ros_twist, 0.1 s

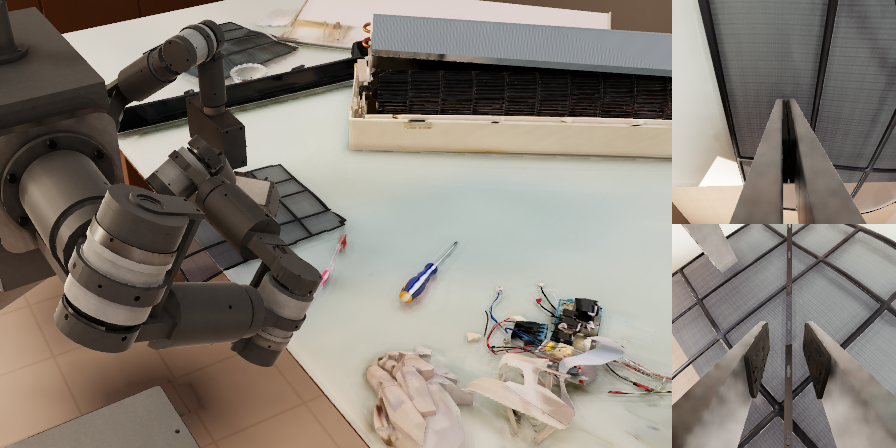R 359 99 32, 39 48 -78, 72 -70 -7, 26. L 379 227 20, 0 0 -100, 0 -100 0, 0. Camera -180 -1076 898, 44 70 -57, 85 -53 0

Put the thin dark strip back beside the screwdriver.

right_twist: {linear: {x: -0.039, y: -0.036, z: -0.004}, angular: {x: 0.00, y: 0.00, z: 0.00}}
right_gripper: {position: 0.025}
left_twist: {linear: {x: 0.000, y: 0.000, z: 0.000}, angular: {x: 0.00, y: 0.00, z: 0.00}}
left_gripper: {position: 0.000}
